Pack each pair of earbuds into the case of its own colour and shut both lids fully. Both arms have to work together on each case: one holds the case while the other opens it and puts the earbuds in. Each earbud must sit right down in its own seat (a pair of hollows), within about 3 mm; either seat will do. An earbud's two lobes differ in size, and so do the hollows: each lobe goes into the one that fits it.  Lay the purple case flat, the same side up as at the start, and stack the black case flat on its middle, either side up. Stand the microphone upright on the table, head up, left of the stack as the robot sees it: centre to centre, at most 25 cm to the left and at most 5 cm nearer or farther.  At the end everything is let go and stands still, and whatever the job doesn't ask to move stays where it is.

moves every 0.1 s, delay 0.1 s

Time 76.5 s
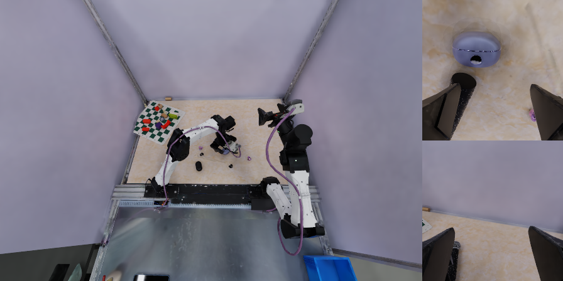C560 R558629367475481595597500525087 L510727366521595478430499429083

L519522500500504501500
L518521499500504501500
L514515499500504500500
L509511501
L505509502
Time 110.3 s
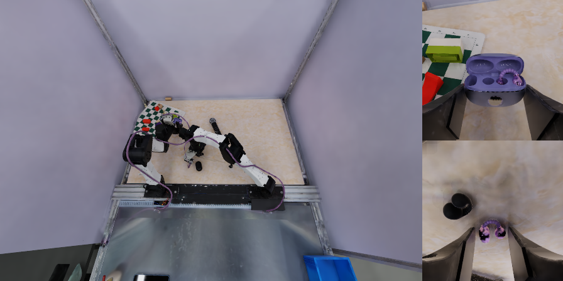C560 R473741371502600499409502542034 L433717412528519594596496472065

R499496500
R500497500
R500498500
R500489500500500501506
R500481500
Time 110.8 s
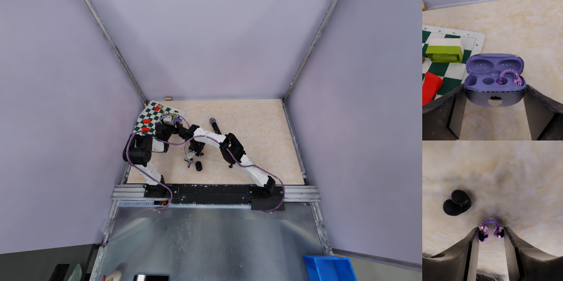C560 R472740371502600499409502541029 L433717412528519594596496472065

R502469500500508500500
R505460500500515501500
R512465498499530500500
R522479493497542497500
R527488492496552496500
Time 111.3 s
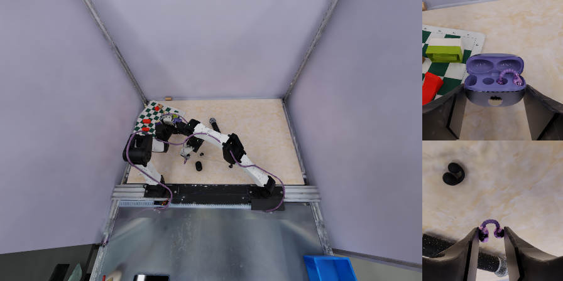C560 R471726373497600502415497553029 L433717412528519594596496472065

R528494492495557497500
R528498494495560497500
R529501496495562496500
R529497498496562497500
R529499497496562498500
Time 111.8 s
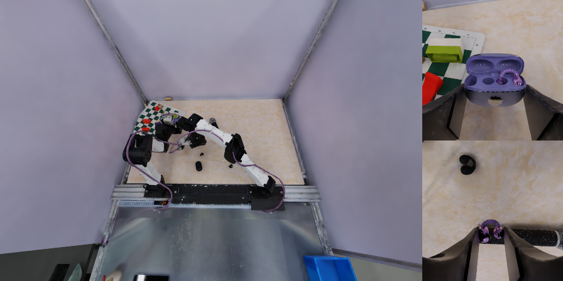C560 R479716370497600503468496595029 L433717412528519594596496472065

R531505494495562496500
R531500493496562497500
R523490497499563500500
R519487498500562501500
R513488500501562502500
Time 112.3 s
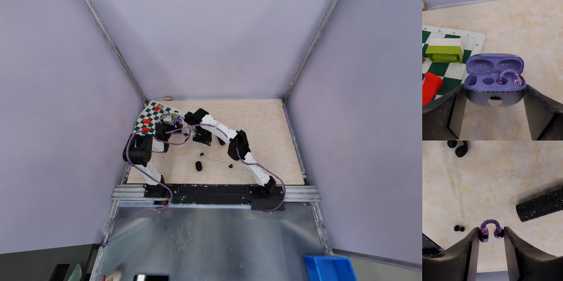C560 R489714368502600499529500596029 L433717412528519594596496472065

R512493499499562500500
R513495498498562500500 L509500495501503500490
R515495498498562500500 L519500489501506500490
R518493498498562500500 L540500476501512500490
R517490501500563501500 L558500464500518500490
